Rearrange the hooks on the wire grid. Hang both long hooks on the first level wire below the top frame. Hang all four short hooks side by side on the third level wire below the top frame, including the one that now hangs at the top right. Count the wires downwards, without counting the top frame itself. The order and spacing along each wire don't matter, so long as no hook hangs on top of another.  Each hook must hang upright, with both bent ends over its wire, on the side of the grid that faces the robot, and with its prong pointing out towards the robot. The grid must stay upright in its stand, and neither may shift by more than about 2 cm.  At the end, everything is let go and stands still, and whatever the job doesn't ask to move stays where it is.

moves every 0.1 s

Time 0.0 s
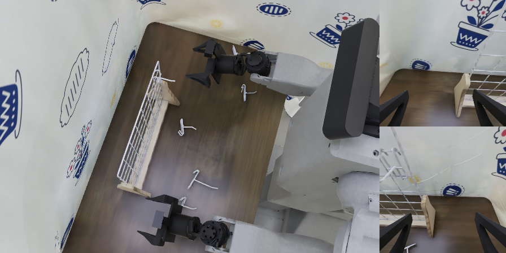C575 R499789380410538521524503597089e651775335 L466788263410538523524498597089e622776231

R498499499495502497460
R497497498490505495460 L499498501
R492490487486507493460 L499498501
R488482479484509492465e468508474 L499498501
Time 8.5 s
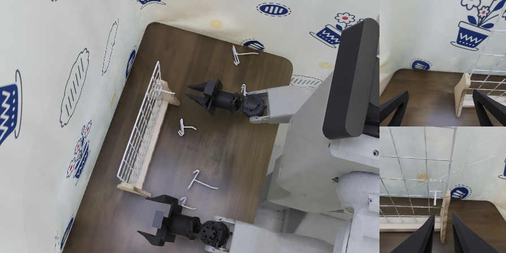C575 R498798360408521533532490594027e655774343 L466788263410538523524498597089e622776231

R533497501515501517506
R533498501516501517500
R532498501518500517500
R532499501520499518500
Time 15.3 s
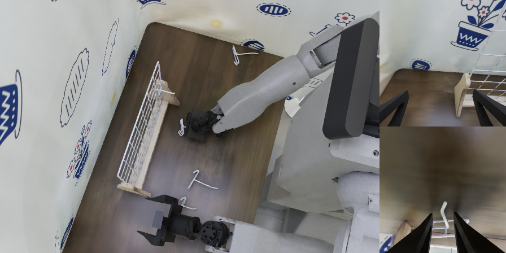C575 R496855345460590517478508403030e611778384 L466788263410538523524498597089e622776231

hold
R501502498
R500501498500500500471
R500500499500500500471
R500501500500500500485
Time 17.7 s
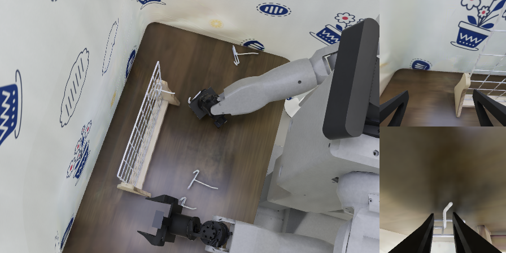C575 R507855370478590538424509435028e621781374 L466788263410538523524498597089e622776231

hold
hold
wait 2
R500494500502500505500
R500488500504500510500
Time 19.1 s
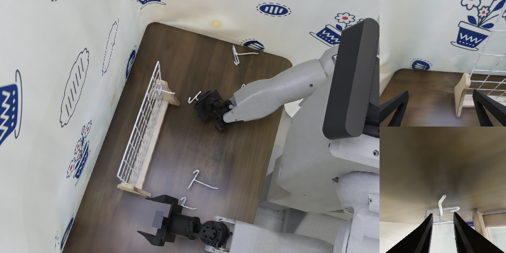C575 R506851369460581544423497436029e628779375 L466788263410538523524498597089e622776231

hold
R503502500500499500500
R505504499500497500500
R506506499501496500500
R505507500
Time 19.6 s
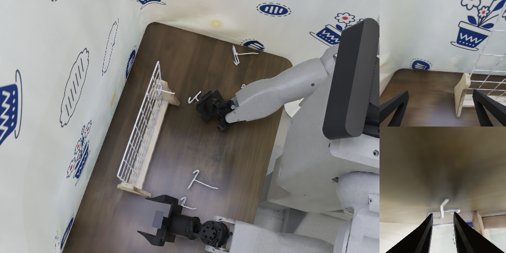C575 R507853369458580543426497433029e629778376 L466788263410538523524498597089e622776231

R503507500
R501507501
R500508500
R500508499
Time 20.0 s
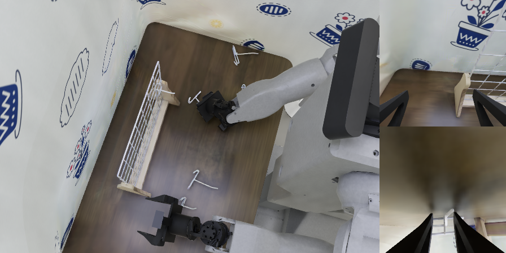C575 R508855369458580543426498433029e630778376 L466788263410538523524498597089e622776231

R500507499
R500500500
hold
hold
hold
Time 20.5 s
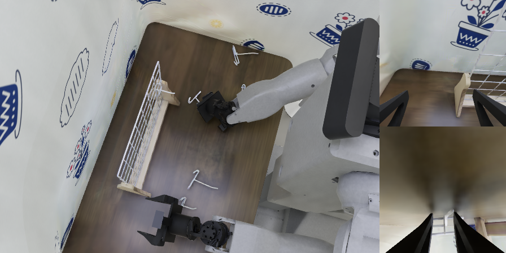C575 R508855369458580544426498433029e630778376 L466788263410538523524498597089e622776231

R500501499500500500471
R500500499500500500471
R501500501501500500485
hold
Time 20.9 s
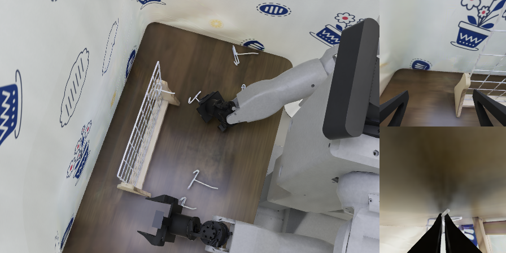C575 R508855369457580543426497433004e630778376 L466788263410538523524498597089e622776231

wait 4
R500493500
R500486499
R493477487494499503497
R486471476487499505497
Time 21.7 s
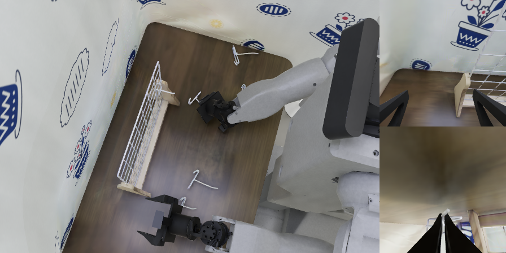C575 R507850365457581539426493433004e630778376 L466788263410538523524498597089e622776231

R478470462480497508497
R472470453476496510497
R471471445474495511497
R471471444474495511497
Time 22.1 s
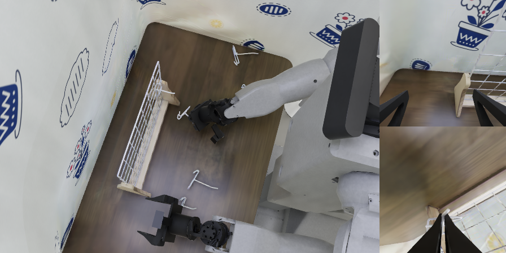C575 R497839346445583508433462436004e630779373 L466788263410538523524498597089e622776231

R472470446474495511497
R472469447474494511497
R472467448474494511497e489504491
R472466449474493512497e486504492
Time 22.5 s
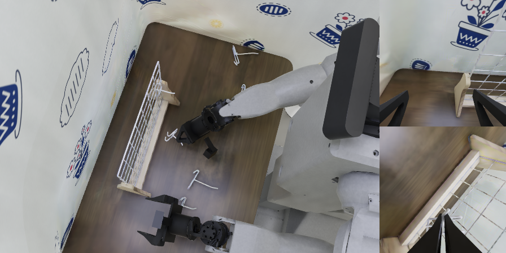C575 R486827324434570473446430452004e627781368 L466788263410538523524498597089e622776231

R471464453475493513497
R474465453475492511497
R475464453475492511497
R474462456476492512497
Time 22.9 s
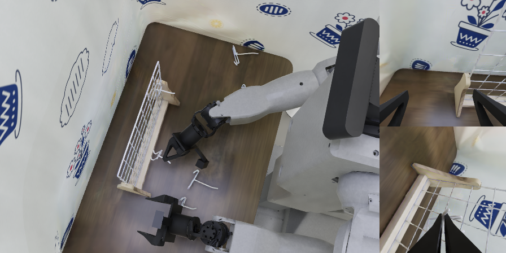C575 R477814305429543444464410476004e620783363 L466788263410538523524498597089e622776231

R475463462479492512497
R478466465481492510497
R480471474484494508497
R481474479486495508497
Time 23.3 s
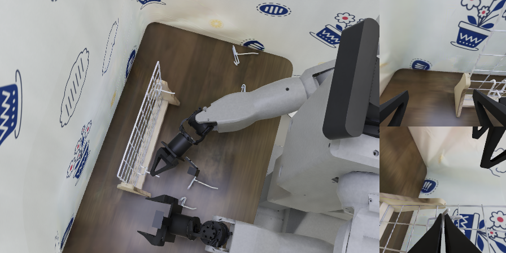C575 R469802293432517429478403497004e611784358 L466788263410538523524498597089e622776231

R483480487490496506497
R484487493494498503497
R489491498497499502497
R495494499e494500503
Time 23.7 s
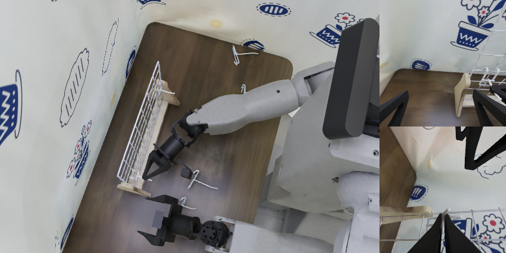C575 R464798290434510426481402504004e606785357 L466788263410538523524498597089e622776231

R499496500
R500497500
R499498503
R499498502
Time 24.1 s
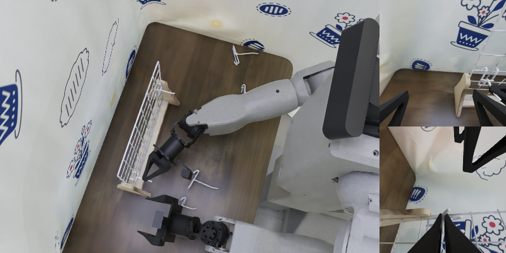C575 R464798289434509425482402504004e605785357 L466788263410538523524498597089e622776231

R499498501
hold
hold
R497501501499500501497
R494503502498499501497
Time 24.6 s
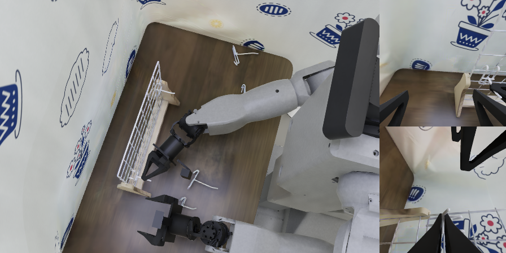C575 R464797289434507425483402506004e605785357 L466788263410538523524498597089e622776231

R491504502
R489501502
R491499501
R494500499
